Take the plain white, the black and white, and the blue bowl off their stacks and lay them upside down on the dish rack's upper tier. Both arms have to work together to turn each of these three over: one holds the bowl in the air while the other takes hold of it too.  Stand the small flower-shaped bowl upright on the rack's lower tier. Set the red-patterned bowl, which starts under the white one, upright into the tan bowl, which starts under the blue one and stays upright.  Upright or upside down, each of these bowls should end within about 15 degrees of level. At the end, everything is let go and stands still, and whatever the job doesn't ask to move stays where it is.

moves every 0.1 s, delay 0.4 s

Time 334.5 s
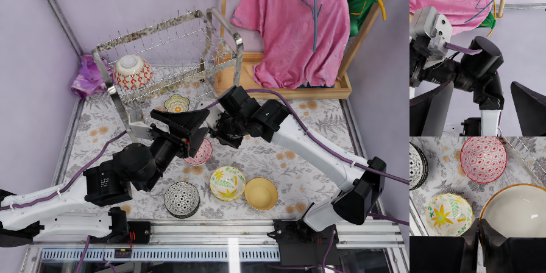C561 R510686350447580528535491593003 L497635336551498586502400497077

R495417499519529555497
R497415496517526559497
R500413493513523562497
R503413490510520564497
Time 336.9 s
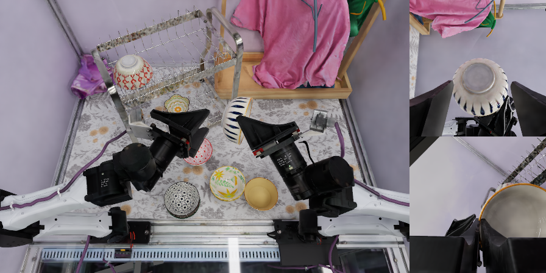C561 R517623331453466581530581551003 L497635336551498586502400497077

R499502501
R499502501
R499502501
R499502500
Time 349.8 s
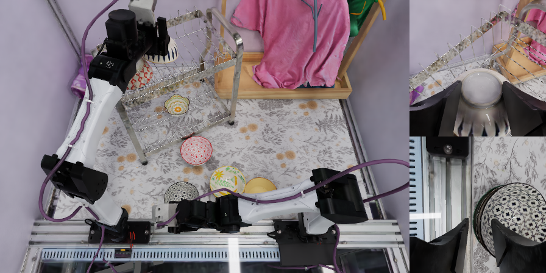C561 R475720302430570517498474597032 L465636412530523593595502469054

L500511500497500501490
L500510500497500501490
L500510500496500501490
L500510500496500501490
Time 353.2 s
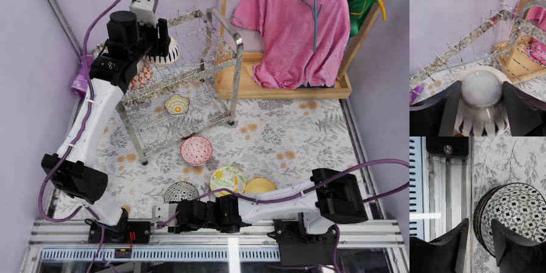C561 R475720302430570517498474597032 L465638412530523593595502469054

L500489499503500500500
R501499500 L500489499503500500500
L500489499503500500500
L500489499503500500500
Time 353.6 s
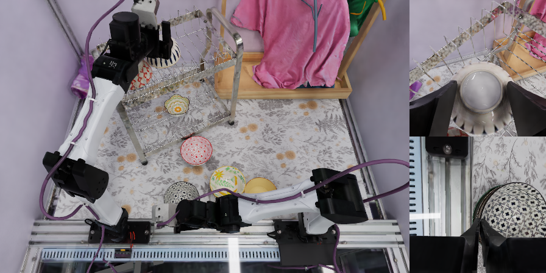C561 R475720303430569518498474596003 L465641413529527592595501469067

L500489499504500499500
L500489499504500499500
L500490499504500499500
L500490499504500499500
L500490499503500499500
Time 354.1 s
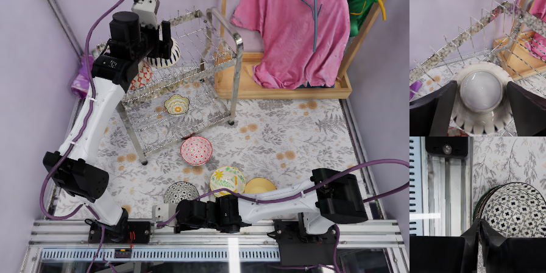C561 R475720303430569518499474596003 L465641413529527592595501469067

L500490499503500499500
L500490499503500499500
L500490499503500499500
L500491499503500499500
L500490499503500499500
L500491499503500499500
L500491499503500500500
L500491499503500499500
L500491499503500499500
L500491499503500499500
L500492499503500499500
L500492499
L500492499
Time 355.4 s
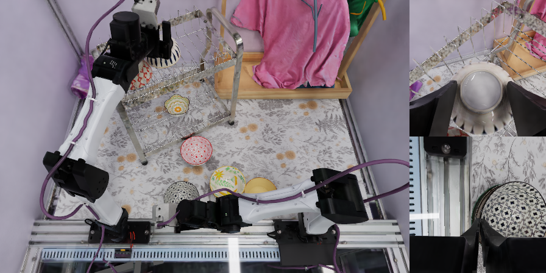C561 R475720303430569519499473596003 L465641413529527592595502469067

L500494500
L501497501
hold
L501502501
L500503501
L500503501
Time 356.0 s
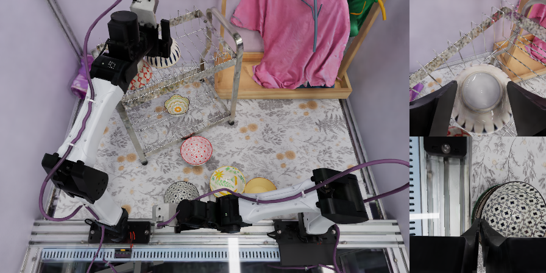C561 R475720303430569519499473596003 L465638412529525592595502469067

L500503501
L501503501
L500503501
L501503501
L500503501
R499495500 L500496498
R499489500 L498488496
R499476499 L504470483501500496500
R498462499 L509454471504499493500
R495448499 L521458450501497482500
R492436500499500504498 L529466431498495472500
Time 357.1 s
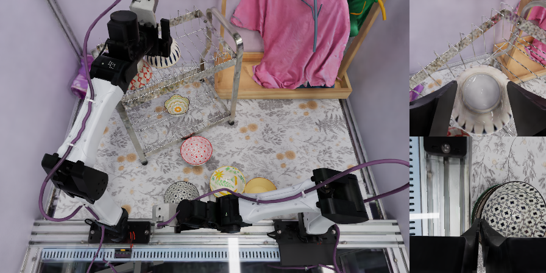C561 R476720303431570519499473596003 L465638412529524593595502469067

R499422507503505510498 L531476416495495461500
R509414513507510514498 L528484413492494455500
R525410527510521522498 L524498420488494451500
R534406539512530529498 L525507428486494448500
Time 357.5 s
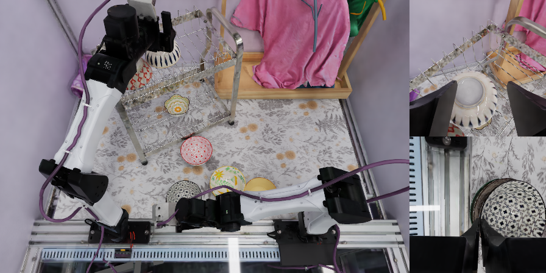C561 R478716303435574518496473596002 L470627405532517593595496468067

R537408546511536536498 L524520435482496448506
R539416548508539539498 L522524439480498448506
R538426547504540540498 L515518447480498448507
R534428545501540544498 L510513453480498449500
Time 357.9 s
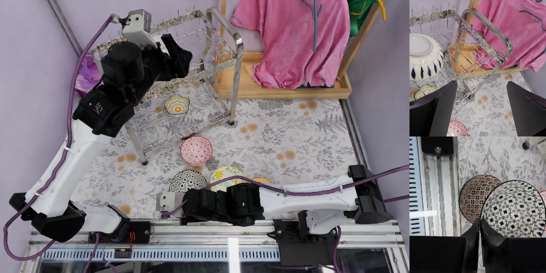C561 R483696306431567527507470595002 L482623375539510591585458468067

R531426540498537548498 L505506464482498453505
R531423537497535552498 L503503473484498458500
R529420531494531555498 L502501481485498464500
R527419526493527557498 L504502483486499469500
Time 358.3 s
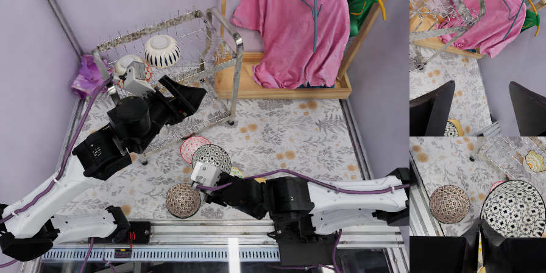C561 R497675316426542553545471585002 L490634352548509587557421477073

R524421520490522559498 L506502486488500475500
R521424515489517559498 L506503488490501480500
R517430509489511557498 L503502495493500487500
R513435506490507554498 L501501500495499492500
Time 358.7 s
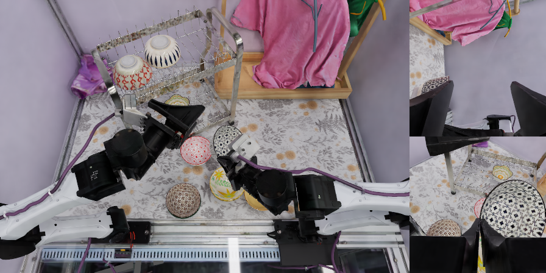C561 R506658325434515573574498567002 L492637341552503585523403490076

R509444502491503547498 L500500503497498496500
R506451501492501542498 L500502503498498498500
R505458499494499535498 L500503503
R504463498495498531498 L501504502
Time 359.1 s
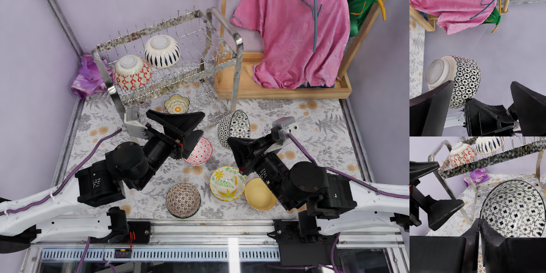C561 R512641329444493583575539553002 L494637336555500583504400498076

R502470498497498523498 L501505502
R501476498498498517498 L501505501
R500481499499499513498 L502505501
R500483499500499511498 L502504500
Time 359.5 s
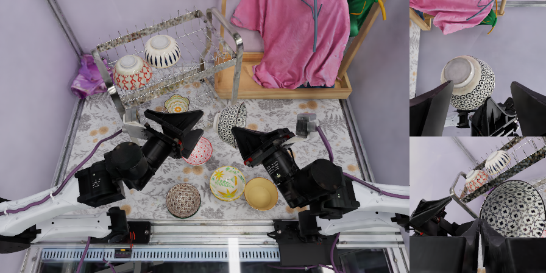C561 R515631330451483585560564547002 L494636336554499584501400499076

R500483499500499510498 L502503500
R500484499500498509498 L501502500
R500486498500498508498
R499488498500498506498
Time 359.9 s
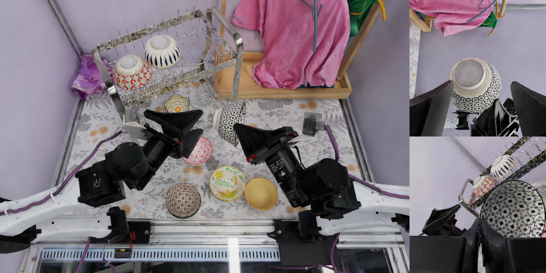C561 R516628330453480586554571546002 L494637337553500585500400500076

R499490498501498505498
R499492499501499503498
R498494499
R498497499
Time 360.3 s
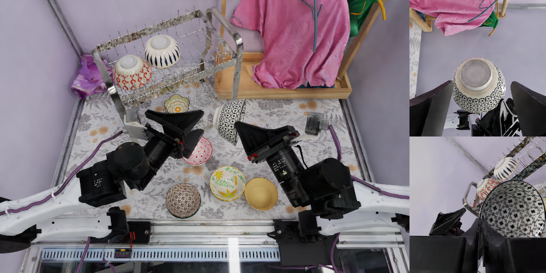C561 R516626330454478586550574545002 L494637337553500585501400500076

R498498499
R499498499
R501497499
R501498499
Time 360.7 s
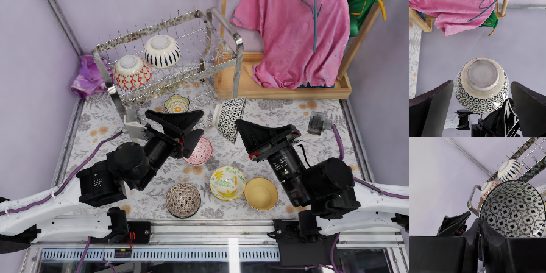C561 R516625330455476586546576545002 L494637337553500585501400500077

R501498500
hold
hold
hold
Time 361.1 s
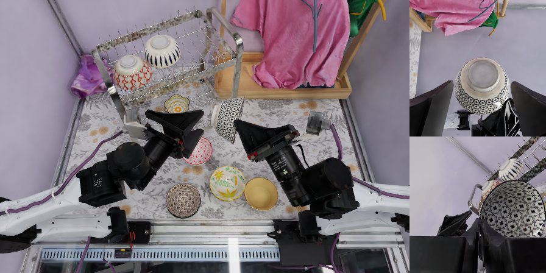C561 R516624330454476586546576546002 L494637337553500585501400500076

hold
hold
L507498506
L515496512500501500500
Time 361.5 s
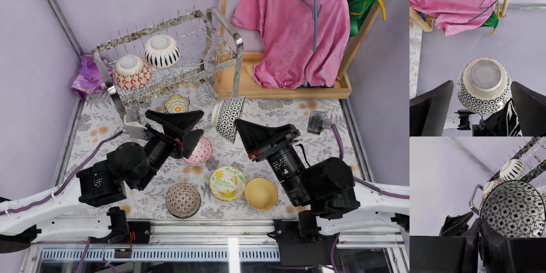C561 R516624330454475585546576546002 L494638337553501585501400500076

L519495514
L520489514501503497500
L516483505502504495500
L513477497503504493500
R498501498 L510476493503504493500
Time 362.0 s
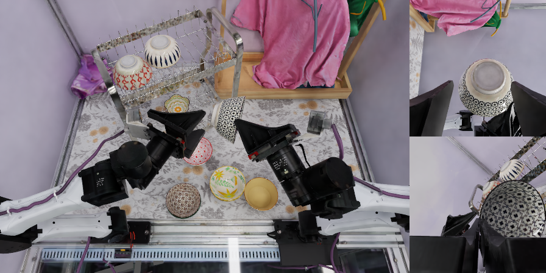C561 R516624330454475585546576546002 L496639339553503585504400501077

R498502499 L508477494503504493500
R497503499 L507479494502504493500
R497503499 L506480494502504493500
R497503499 L506480494502504493500
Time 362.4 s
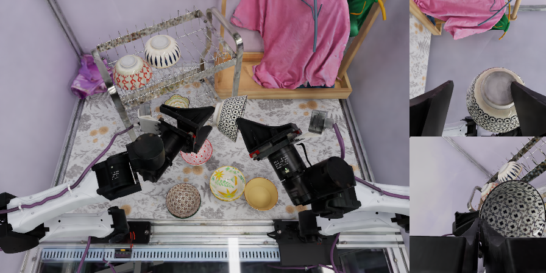C561 R517623330455475586547576546002 L500642343552506585507400502077

R497503499 L506480493502504493500
R497503499 L506481493502504494500
R497503499 L506486494502504495500
R497503499 L504493496501503497500
R500502500 L498500502
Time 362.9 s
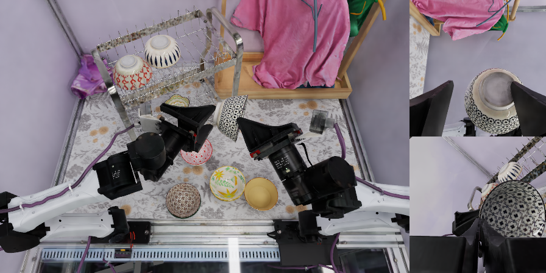C561 R517623330456475586547576546002 L500641343551505586506400502077

R502501500 L495504505
R502501500 L496504504
R502501500 L496504503
R502501500 L497504503
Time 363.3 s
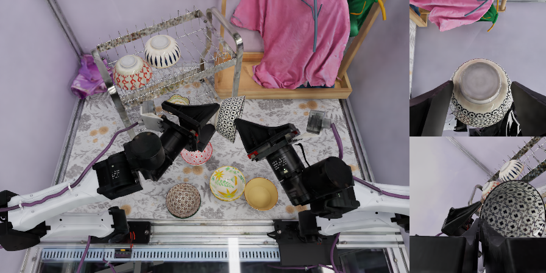C561 R516624330454475585547575547002 L503636340557500582500400500077

R502501501 L497504503
R502501501 L497504502
R502501502 L497504502
R502501502 L498504502
R502501502 L498503502
R502501502 L498502502
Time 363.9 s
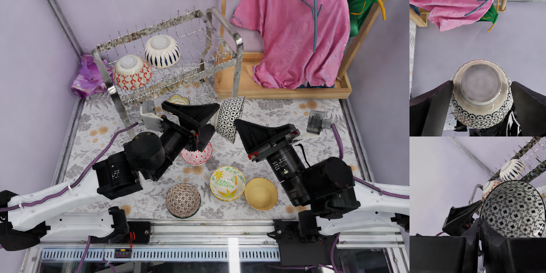C561 R515624329454475585546575547002 L503636340557500582500400500077

R501501502 L498502502
R501501502 L499502501
hold
hold
hold
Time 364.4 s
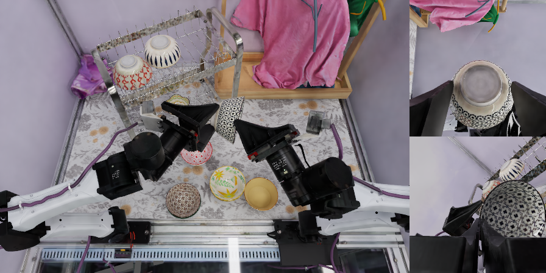C561 R515624329454476585547575547002 L503636341556500583501400500077

hold
L502502501500500501488
L503503503500500501488
L504503502500500501480
L504502502500500501489
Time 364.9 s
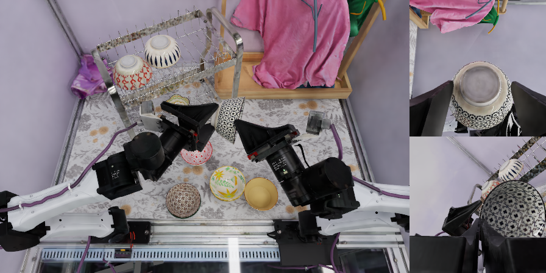C561 R515624330454476585547575546002 L502636341556500583501400500077

L505502501500501501460
L505501500500501500460
L506501500500501500460
L505501500500501500460
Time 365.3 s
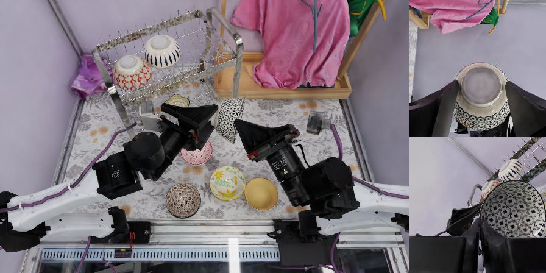C561 R516624330454476586547575546002 L502637341555501583501400500059

L506501500500501500460
L505501500
R498500498 L503500500
R498499498 L503500499
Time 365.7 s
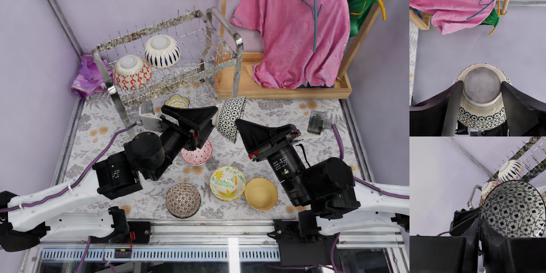C561 R516624330455476586547576546002 L502637342555501584501400500051

R498499498 L502500498
R498499498 L502500498
R498499499 L502500498
R498499499
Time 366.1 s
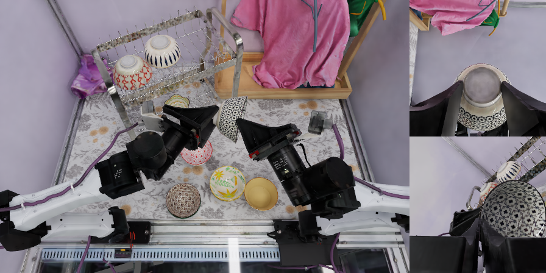C561 R517624330456476586547575545002 L503637342554501584500400500051

R498499498
R498499499
R498499499
R498499498500498500526
R498499498500498500526
R501502494500499499522
R506506491 L497495499
R509507484 L496487509505498504490
R512507480500502499500 L495479521508495508490
R514512480500503496500 L491464544515490517490
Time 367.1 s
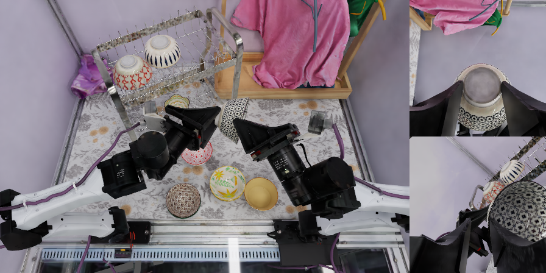C561 R516624330454475585545576546027 L504638342554502584502400501051

R517516482500505494500 L488454564520485524490
R510533495503512480500 L484447575524484530490
R505551511507520466500 L485439570527488533490
R495562528510525454500 L485436565529493535490
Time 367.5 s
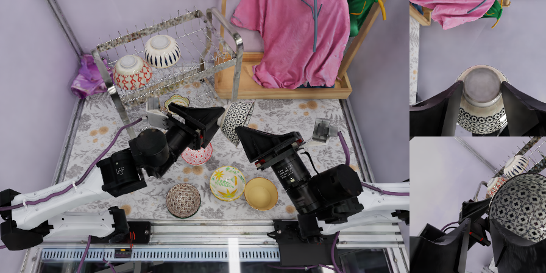C561 R517624324451474583542577548028 L506636343558501581507400497051

R485569536512525446500 L483436565531495537490
R479575546511522442500 L482447566530497540490
R476580549509517439500 L481456565530498542490
R476583552502509440500 L481471560527499544490
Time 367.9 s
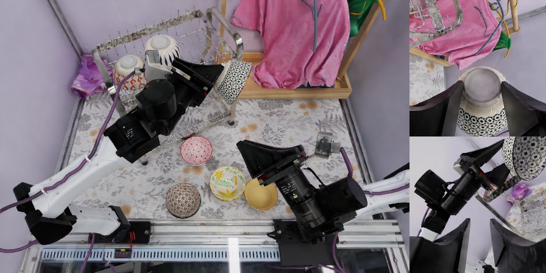C561 R517628319450474583549570552028 L503624368543501590539409482051

R478582552495503444500 L481482556525500545490
R484580552484499453500 L483494546520502542490
R490581550476496459500 L484501538517503539490
R498583546465497469505 L485505527512503532490
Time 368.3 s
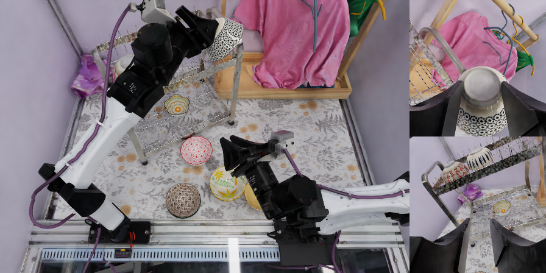C561 R509647332458486590584533544028 L498611392540494592570438465051

R502586542458498475505 L487505519510503526490
R507586535452501484500 L488501512508503519490
R511583528450504490500 L489498509507502515490
R514576520452507496500 L490488504507501509490
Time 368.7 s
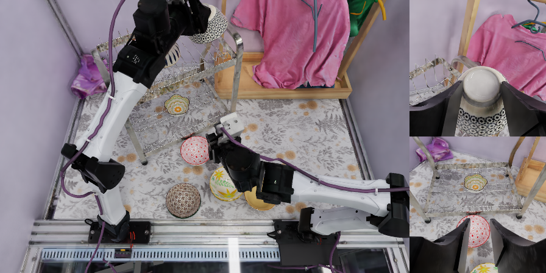C561 R501671350457518589590498544028 L494615410543499590588477458051

R514568515454510499500 L492481501508500504490
R512558509463510501500 L493476498508499500490
R510550508471509501500 L492474497508499498490
R508538503483506500500 L492473497508499496490
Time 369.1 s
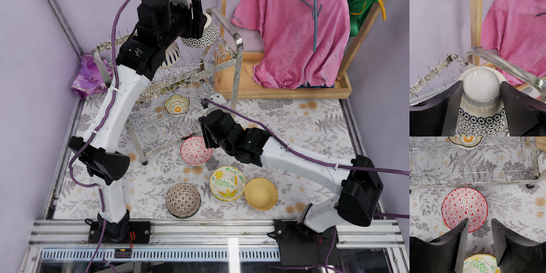C561 R500696365463561570590506542032 L492623416546510588589498454051

R506526504493504498500 L493473497508498496490
R505511505500503497500 L493473497507498496490
R507504507503503496500 L494474497507498496490
R509504507503503495500 L495476496507499496490
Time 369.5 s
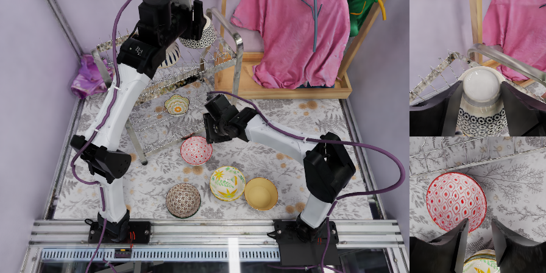C561 R502716369466583543593523529032 L492625416547512588588502453051

R511505506503503494500 L496485498504499497490
R512505506503503494500 L497494498
R512505506503503493500 L497498497
R512505506503502494500 L498498497
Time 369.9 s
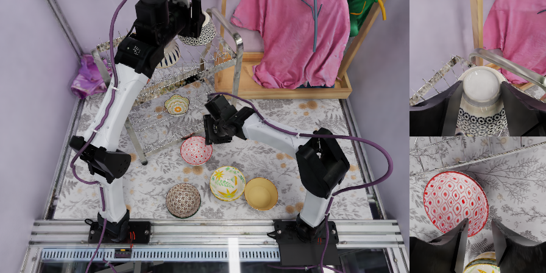C561 R501720369464585539593528526032 L491621416547508588588503453051

R511505505503502494500 L498499497
R510503504502502495500 L499500498
R507503502502501496500 L499503500
R506503500501500497500 L501505501
